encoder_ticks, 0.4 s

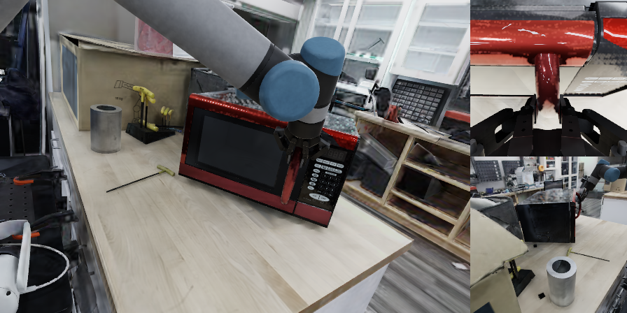R joints -210 -50 75 -129 -64 -61, 794 -182 204, 41 28 -87, 56 -83 0, 24. Camera 255 -587 439, 60 71 -37, 80 -57 19
-345,1479,2901,586,1325,1357,24

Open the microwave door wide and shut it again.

-350,1470,2904,588,1330,1353,47
